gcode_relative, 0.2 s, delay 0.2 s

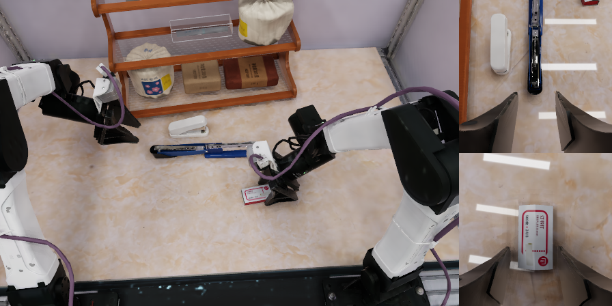R 243 -112 21, -12 77 -63, 99 14 -2, 54. L 376 185 111, -1 -92 -38, -100 0 2, 44. Camera -128 -8 745, 56 -3 -83, -6 -100 0

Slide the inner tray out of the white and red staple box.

T1 G91 G1 X0.0 Y0.0 Z0.0 A0.0 B0.0 C0.0 S54.5
T2 G91 G1 X0.0 Y0.0 Z0.0 A0.0 B0.0 C0.0 S45.2
